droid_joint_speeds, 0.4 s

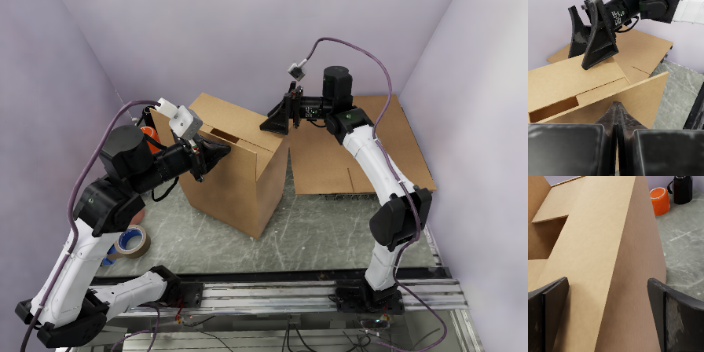R joints 23 107 110 -18 -57 11, 391 14 377, 17 98 -14, 90 -21 -38, 83. L joints -32 58 89 -35 19 2, 210 103 471, 61 -79 -6, -79 -61 -2, 0. Camera -178 9 956, 55 2 -83, 3 -100 0

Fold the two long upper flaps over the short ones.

[0.02, -0.03, -0.01, -0.02, 0.00, 0.00, 0.23, 0.02, 0.32, 0.11, 0.01, 0.00, 0.06, 1.00]
